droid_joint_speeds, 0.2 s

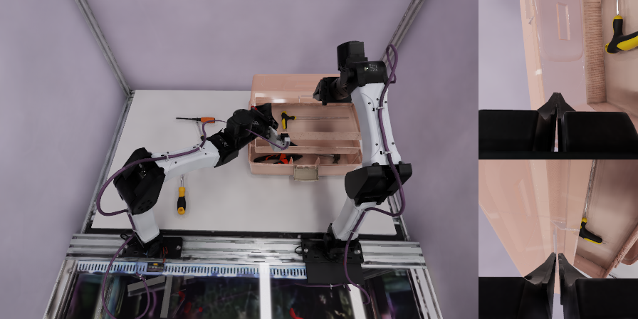R joints 5 103 123 -77 3 94, 417 -238 327, 56 0 -83, -83 -1 -56, 5. L joints -48 103 73 22 -4 87, 400 -84 293, 70 -70 -12, -9 8 -99, 0. Camera -205 -8 944, 52 2 -85, 3 -100 -1

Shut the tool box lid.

[0.00, -0.02, -0.01, -0.02, -0.01, -0.04, 1.00, -0.01, -0.06, -0.08, 0.02, -0.01, 0.00, 1.00]
